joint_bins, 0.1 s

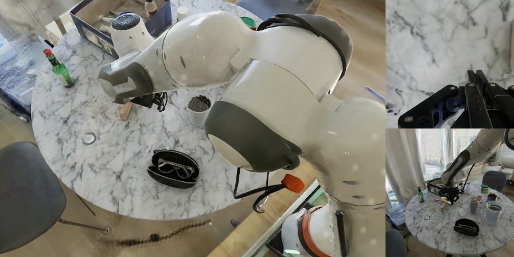R joints 24 36 -18 -103 17 137 56, 647 84 61, 0 2 -100, 87 49 1, 8. Camera 163 288 844, 34 -29 -89, -65 -76 0

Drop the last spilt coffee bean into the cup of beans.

124 125 127 128 128 124 123 1
